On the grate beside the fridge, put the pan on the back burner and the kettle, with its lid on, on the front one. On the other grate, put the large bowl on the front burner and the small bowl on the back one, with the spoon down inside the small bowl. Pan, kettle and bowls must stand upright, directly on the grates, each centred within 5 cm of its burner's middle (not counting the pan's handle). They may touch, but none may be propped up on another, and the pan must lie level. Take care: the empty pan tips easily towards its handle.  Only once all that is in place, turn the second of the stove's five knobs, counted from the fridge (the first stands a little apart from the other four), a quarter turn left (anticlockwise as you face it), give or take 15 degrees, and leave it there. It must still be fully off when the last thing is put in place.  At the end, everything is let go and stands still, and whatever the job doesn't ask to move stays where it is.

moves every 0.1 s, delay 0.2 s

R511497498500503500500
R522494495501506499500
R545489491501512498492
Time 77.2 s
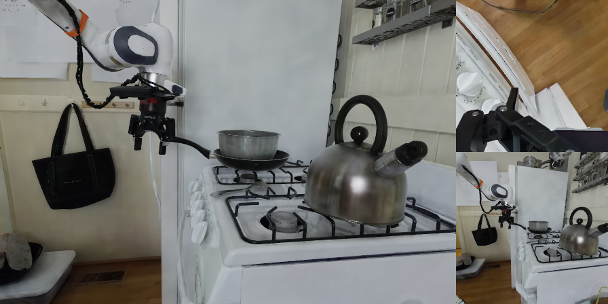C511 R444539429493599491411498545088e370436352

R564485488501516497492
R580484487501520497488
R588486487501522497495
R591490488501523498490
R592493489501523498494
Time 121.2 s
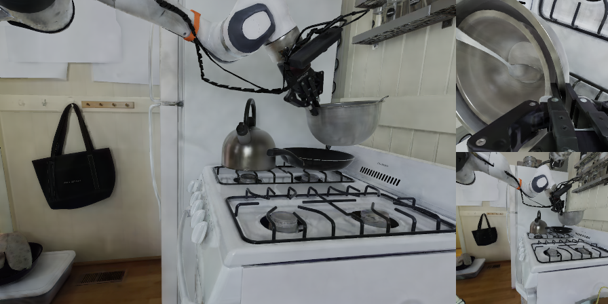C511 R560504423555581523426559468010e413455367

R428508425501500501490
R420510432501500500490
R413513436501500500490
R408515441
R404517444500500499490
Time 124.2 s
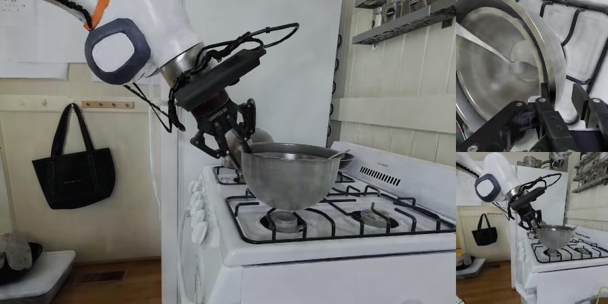C511 R509529373552583520422556471030e367436349

hold
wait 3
R496490499
R492480497
R492471497499499506500
R491466496498499512500
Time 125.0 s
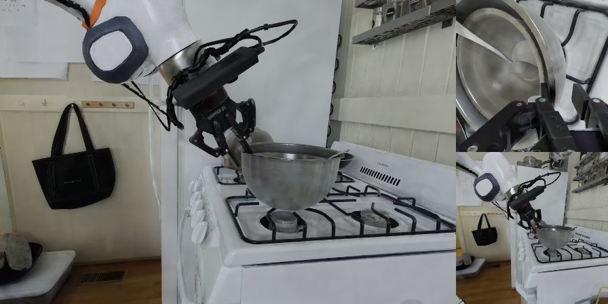C511 R508527373553582520423557471030e366436349

R502473497496499522500
R513482498495499529500
R524493500494499534494
R534502501493500536494
R540508501492500537493
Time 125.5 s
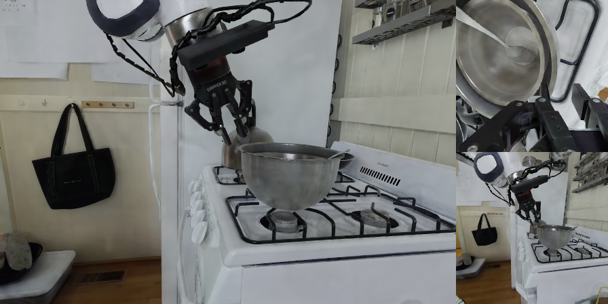C511 R504517375535591522415541466029e366436348

R543510500491500537500
R539513498492501530500
R536514496493501522500
R528509493494502513500
R519505491495503508500
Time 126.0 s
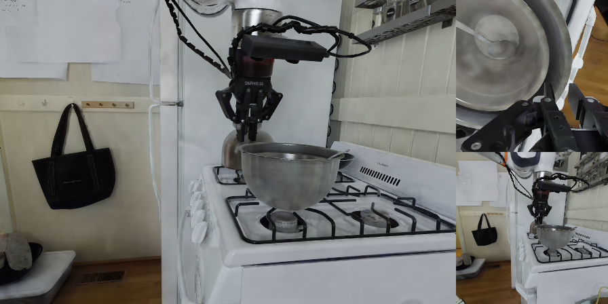C511 R510519378495598517408502461021e393441353

R512500490496503505500
R508497490496503504500
R506497490496503503500
R505499490496503503500
R505501492497503502500
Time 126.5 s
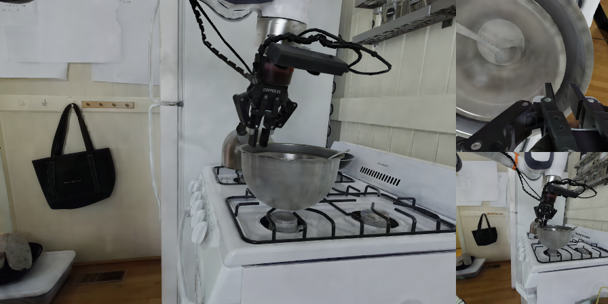C511 R515521378487598516408494461021e404447354

R505502496
R503501499
hold
R499499502
R498498501
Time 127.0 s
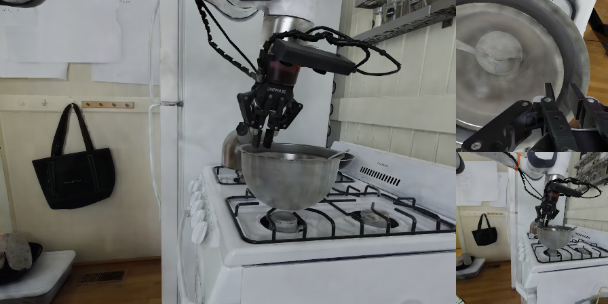C511 R516521375485598513407491464021e407448354

R498499500
R498499500
R498499499
R498499500
R498499500
R498499500
R498499500
R498499500
R498499500
R498500500
R498501500
R498501500
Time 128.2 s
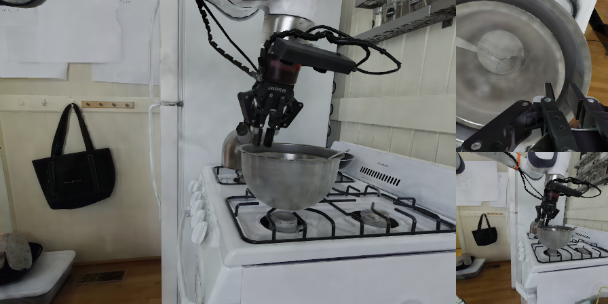C511 R517520376486598513407491464021e407448354

R498501500
hold
hold
hold
hold
hold
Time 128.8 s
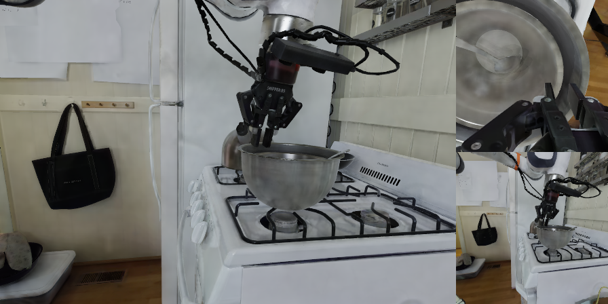C511 R516521376485598513407491464021e407448354

hold
R500501502500502500500
R499502503500505500500
R498503505500508500500
R498503506501509499500
R499505506501507499500
R501507506501505498500
R502510506501504498500
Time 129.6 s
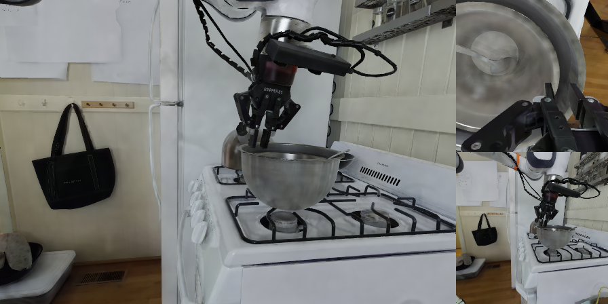C511 R515521376485598513406489468021e406448354

R503513506501503498500
R501513505501503498500
R500512504501502498500
R499511504501502498500
R498511503501502498500
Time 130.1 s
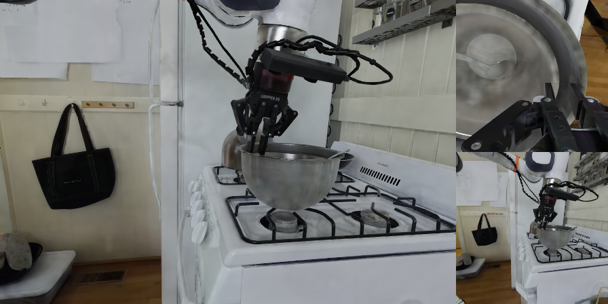C511 R514525376485598513405489470021e405447354

R499514503
R500516503
R501516504
R502515504
R502513504
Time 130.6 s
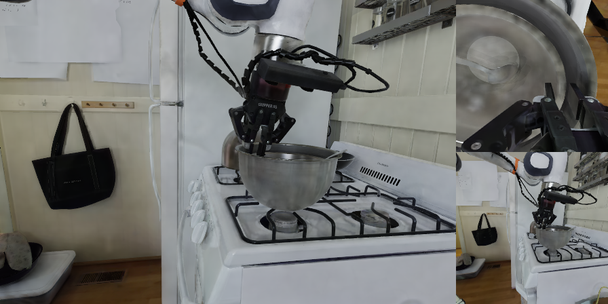C511 R513529376486598513405490471021e404446354

R503512504
R503509504
R504506504
R504504504
R504504505
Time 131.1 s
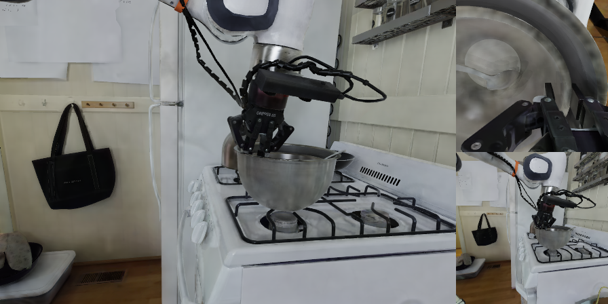C511 R512532376486598513405490471021e404446354

R504504505502501499478
R504504505502501499478
R504504504502501499481
R504503503501501499488
R504493502502500496488
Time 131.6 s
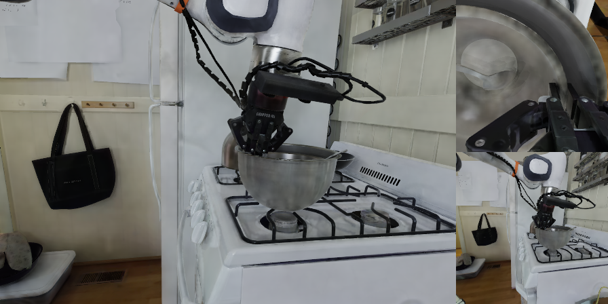C511 R512532376486598513405490471012e404446354

R503483501502500493488
R501468500505500485490
R499454499507500479490
R495437497508501474490
R492423496508502472491
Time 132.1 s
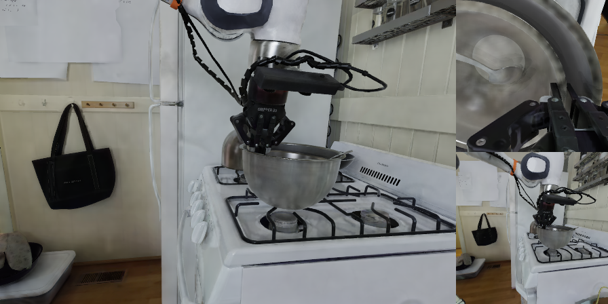C511 R515529378495598517404500472010e400444354

R491411496507503472491
R491406497507504472491
R512419507505510475491
R534435518504516478491
R559461530502522483492
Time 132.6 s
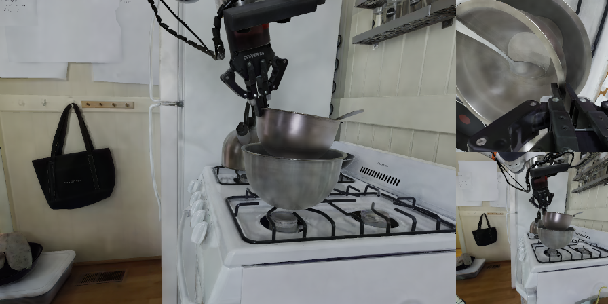C511 R516502377529593524408534479009e380437351

R579481538500525487492
R594495540500526492492
R605501540500526494492
R612507535500524496492
R615510531500523497492
